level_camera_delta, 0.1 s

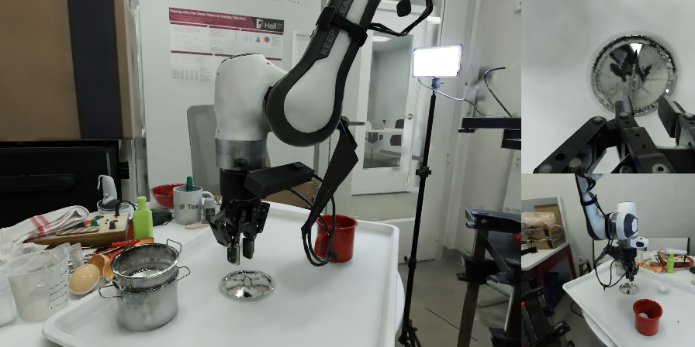R -33 260 535, 0 100 2, -67 2 -75, 31. Camera 323, 0 20 98, 100 -1 0

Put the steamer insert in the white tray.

R465439471504513496504
